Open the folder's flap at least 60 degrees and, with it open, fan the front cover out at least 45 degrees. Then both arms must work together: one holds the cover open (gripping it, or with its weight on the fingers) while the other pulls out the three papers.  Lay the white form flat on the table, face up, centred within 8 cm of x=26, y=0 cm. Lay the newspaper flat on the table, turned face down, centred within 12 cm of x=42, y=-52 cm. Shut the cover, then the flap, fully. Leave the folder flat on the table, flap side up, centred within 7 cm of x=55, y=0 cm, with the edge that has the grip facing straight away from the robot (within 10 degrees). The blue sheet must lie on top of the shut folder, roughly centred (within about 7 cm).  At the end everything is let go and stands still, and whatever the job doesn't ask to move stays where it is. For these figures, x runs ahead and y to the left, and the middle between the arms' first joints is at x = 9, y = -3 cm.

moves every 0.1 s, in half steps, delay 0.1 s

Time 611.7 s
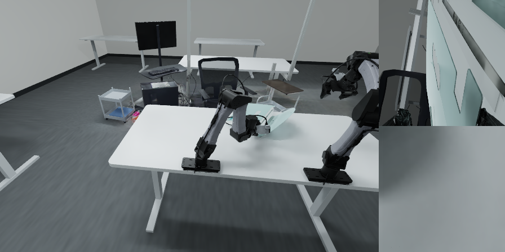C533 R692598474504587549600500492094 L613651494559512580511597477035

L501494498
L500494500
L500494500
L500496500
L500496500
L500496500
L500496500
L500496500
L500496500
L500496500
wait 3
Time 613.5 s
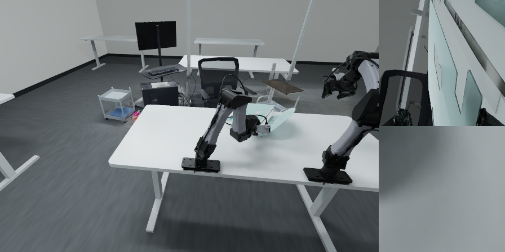C533 R689598478500587549599506489055 L613650495559511580514596477035

R393508598486526575464 L497488510495496472492
R393504592485526574473 L494484510489498470480
R392500587483526572491 L492482512485500469484
R392496590483526572500 L484474515479502469486
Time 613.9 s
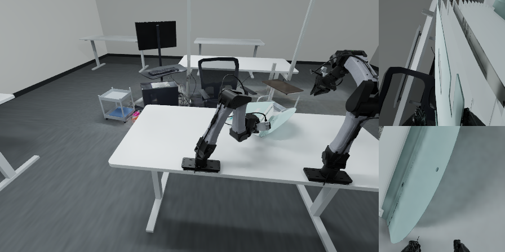C533 R675601494477587544590536476019 L612645496559505581527593475013

R393498592483526572500 L478456520473504467493
R396500598483524569500 L468446528469504466492
R401498605487524565500 L467452530465506470500
R408506603494520553500 L471476525463508476500
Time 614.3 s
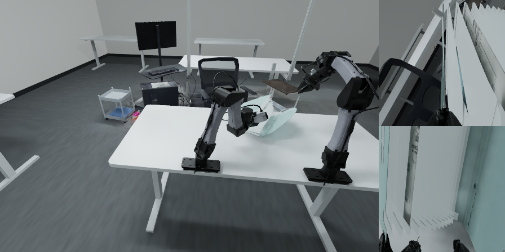C533 R660604510455580540569560459019 L605632502557500582549580466002

R414518598498516543500 L472482526463510479500
R417536585501510530500 L472488526467508483500
R420556576503504521500 L471492528470506485499
R420576569502500513500 L481500523475504492499
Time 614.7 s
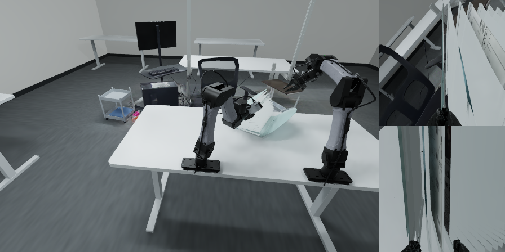C533 R648610521447574542559567455019 L598625507558502581559569457002

R422582567505496510500 L488508521480504496499
R443556554505498507500 L498514514485504503499
R468532538506500505500 L505518510488504505499
R486512525505502504500 L509520508489502507499
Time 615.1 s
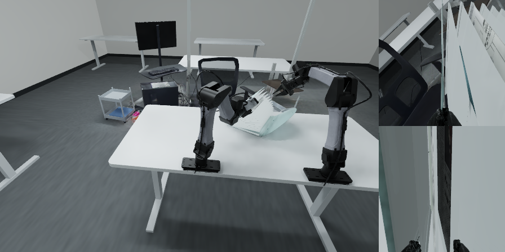C533 R640617526445572541558569457019 L596623508558502581561565455002

R493508518 L510522506489502507499
R492510512 L510522506489502507499
R492512509 L510522506489502507499
R494512508 L509522505489502507499
